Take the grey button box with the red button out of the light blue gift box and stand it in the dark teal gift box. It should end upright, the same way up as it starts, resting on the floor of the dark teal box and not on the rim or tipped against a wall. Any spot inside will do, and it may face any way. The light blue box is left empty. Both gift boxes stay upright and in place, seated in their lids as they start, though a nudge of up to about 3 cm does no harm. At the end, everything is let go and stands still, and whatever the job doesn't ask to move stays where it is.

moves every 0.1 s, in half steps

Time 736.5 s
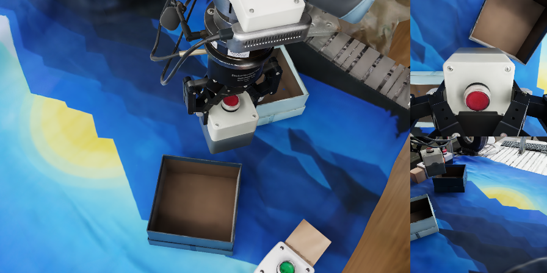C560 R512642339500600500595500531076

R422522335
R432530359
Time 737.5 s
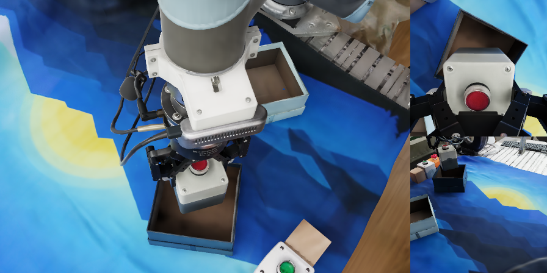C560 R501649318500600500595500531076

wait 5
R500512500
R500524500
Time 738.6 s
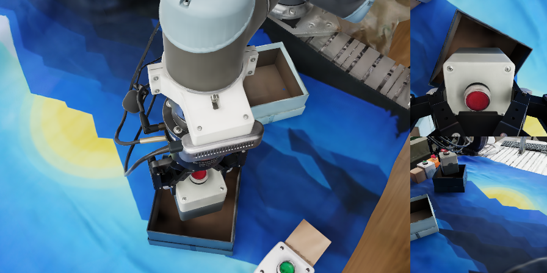C560 R501657317499600500595501531076

R502606500
R502596502
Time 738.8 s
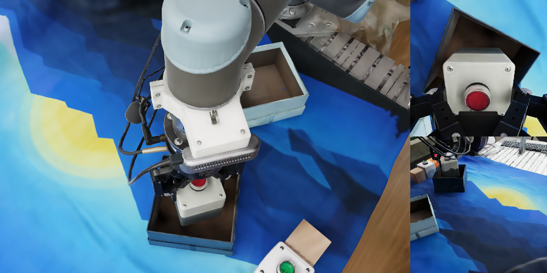C560 R501662317499600500595501531076

R502578502
R502562502
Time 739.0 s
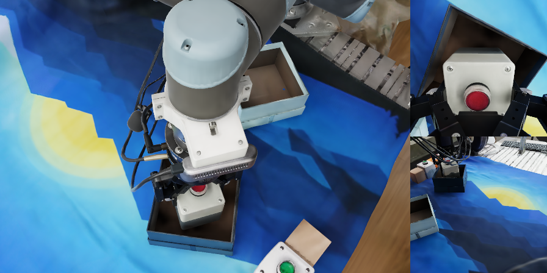C560 R501668317499600500595501531076

R502546502
R502534502
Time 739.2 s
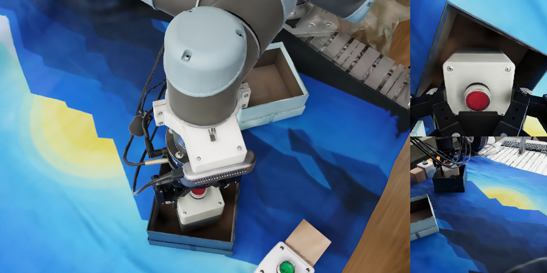C560 R501670317499600500595501531076

R502524502
R502518502
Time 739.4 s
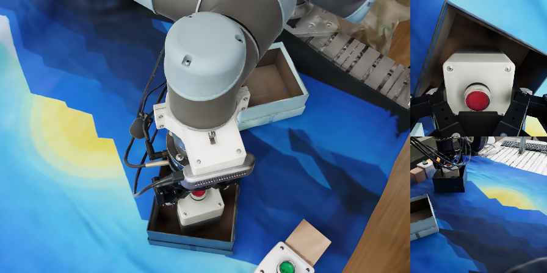C560 R502672317499600500595501531076

R502512502
R502508502
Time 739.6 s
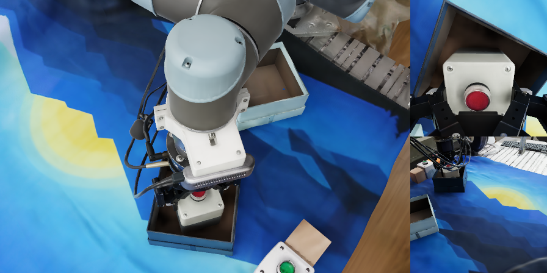C560 R502673317499600500595501531076

R500506502
R500504502
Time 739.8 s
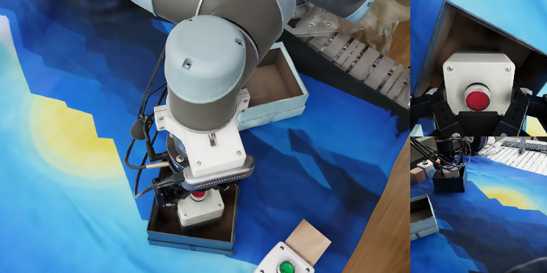C560 R502673317499600500595501531076

hold
hold
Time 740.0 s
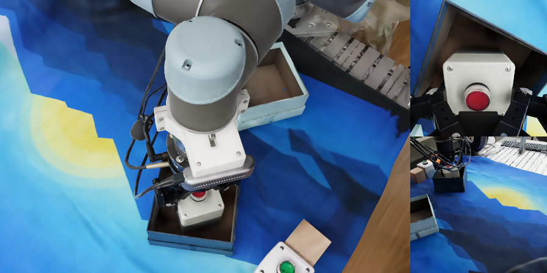C560 R502673317499600500595501531076

hold
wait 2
R500500500500500500514
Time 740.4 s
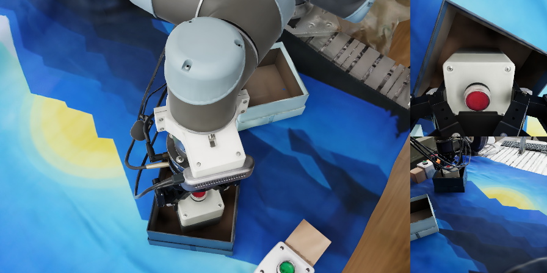C560 R502674317499600500595501531076

R500500500500500500513
R500500500500500500513
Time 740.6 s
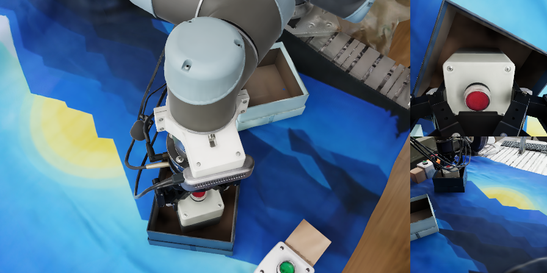C560 R502674317499600500595501531076

R500500500500500500513
R500488500500500500511
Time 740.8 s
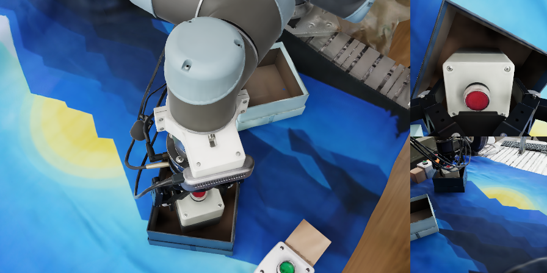C560 R502674317499600500595501531089

R500476500
R500444500
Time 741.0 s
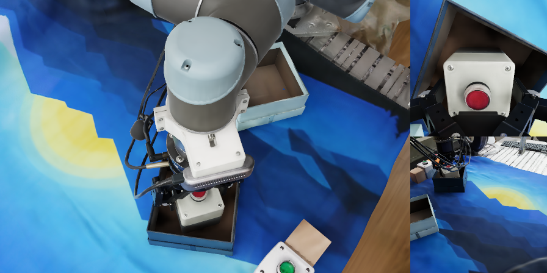C560 R502673317500600500595500531089

R500414500
R500386498
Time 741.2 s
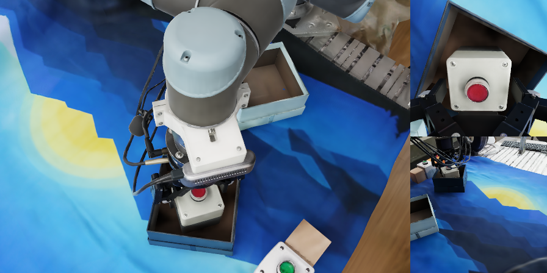C560 R502669317500600500595500531089

R500366500
R500370500
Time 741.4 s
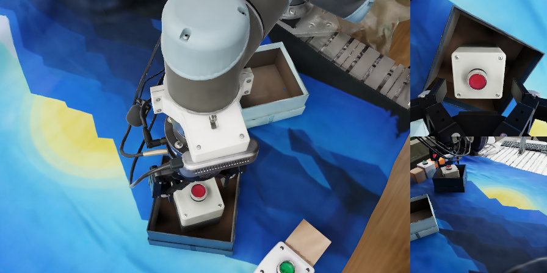C560 R502664317500600500595500531089

R500378500
R500402500
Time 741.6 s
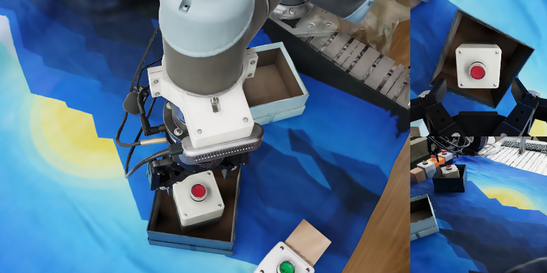C560 R502654317500600500595500531089

R500424500
R500448500
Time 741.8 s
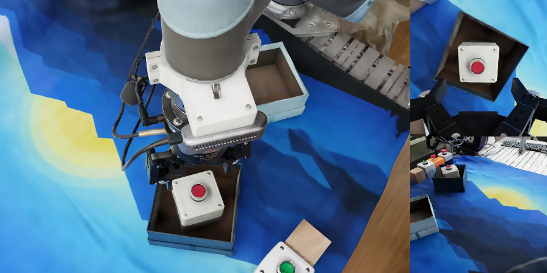C560 R502650317500600500595500531089

R500468500
R500480500
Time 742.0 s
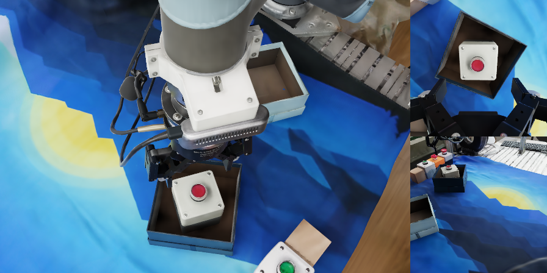C560 R502647317500600500595500531089

R500488498
R500492498
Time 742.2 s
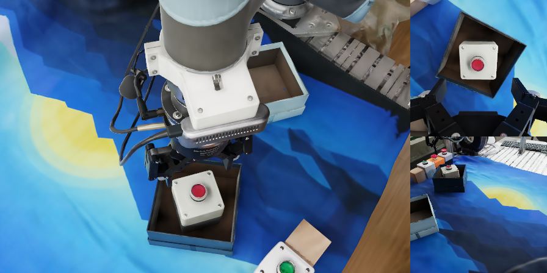C560 R502647317500600500595500531089

R500494498
R500494500
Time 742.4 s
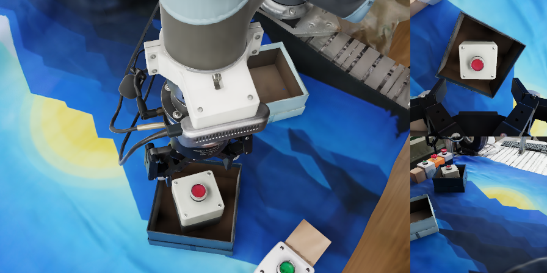C560 R502647317500600500595500531089

R500496500
hold
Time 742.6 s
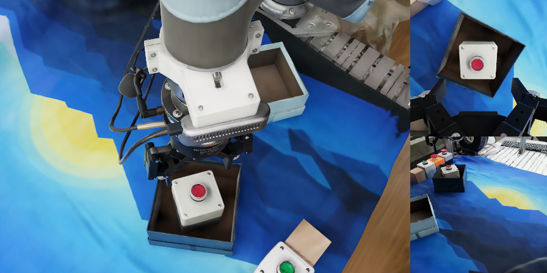C560 R502646317499600500595500531089

hold
hold
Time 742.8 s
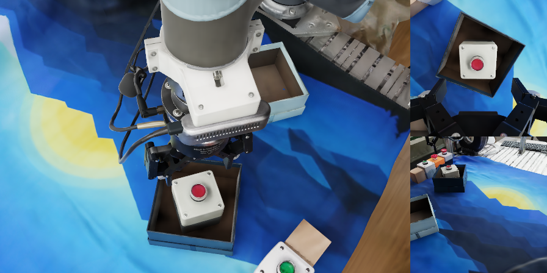C560 R502646317499600500595501531089

hold
hold
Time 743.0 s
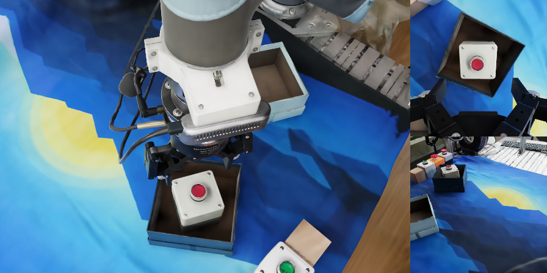C560 R502646317499600500595501531089

hold
hold
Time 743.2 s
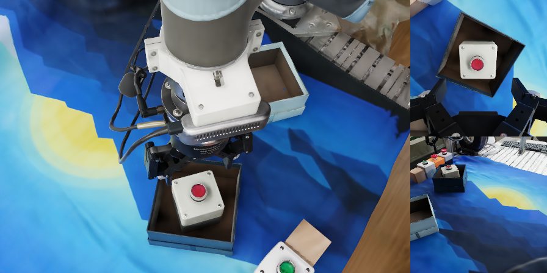C560 R502646317499600500595501531089

hold
hold
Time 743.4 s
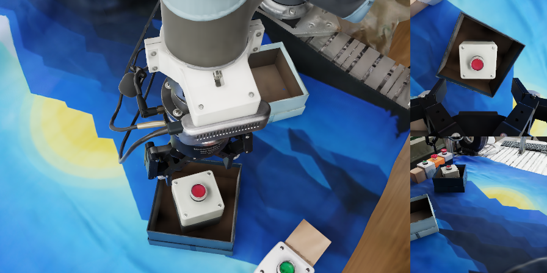C560 R502646317499600500595501531089

hold
hold
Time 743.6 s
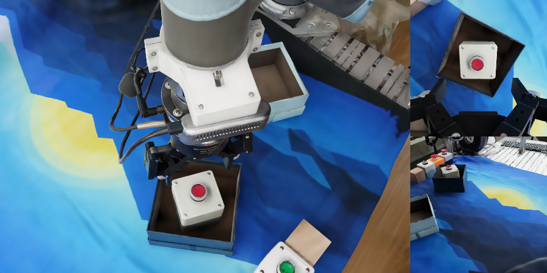C560 R502646317499600500595501531089

hold
hold
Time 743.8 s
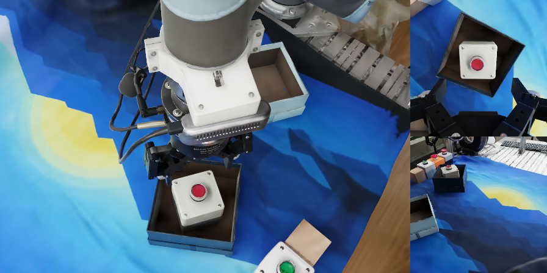C560 R502646317499600500595501531089

done
